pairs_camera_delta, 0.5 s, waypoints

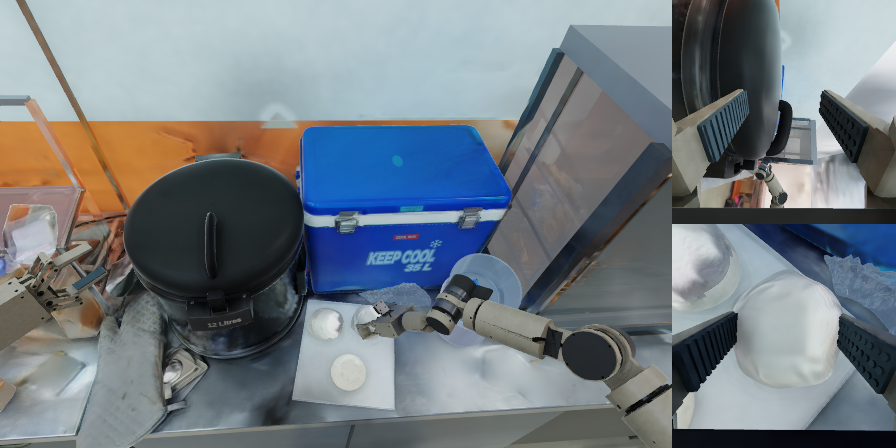R 91 264 1045, -38 21 90, 79 -44 43, 69. L -441 67 689, 60 -55 58, 3 -71 -70, 58. Camera 988, 4 -66 -75

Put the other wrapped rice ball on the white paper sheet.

R: position x=+0 y=+6 z=+5 rotation rx=+0.0 ry=-0.3 rz=-0.4 grip=+7 | L: position x=+0 y=+0 z=+0 rotation rx=+0.0 ry=+0.1 rz=+0.0 grip=-2
